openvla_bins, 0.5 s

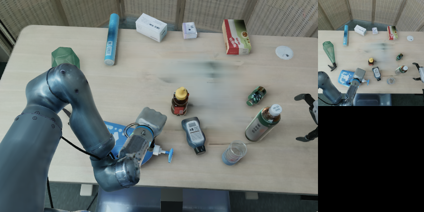R 403 37 717, -60 8 80, 1 -99 10, 102, tips -50 64 131, -57 155 130, -60 81 85, -71 68 75, -75 71 47. L -16 108 802, 7 65 75, 29 -74 61, 65, tips -10 81 129, 3 137 140, 8 93 80, 28 73 79, 50 83 86. Camera 848, 0 -46 -89

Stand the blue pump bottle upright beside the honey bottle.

128 128 128 128 128 128 255 128 128 128 128 128 128 128 128 128 128 128 128 128 128 128 128 132 130 127 126 130 185 128 128 128 128 128 128 128 128 128 128 128 128 128 128 128
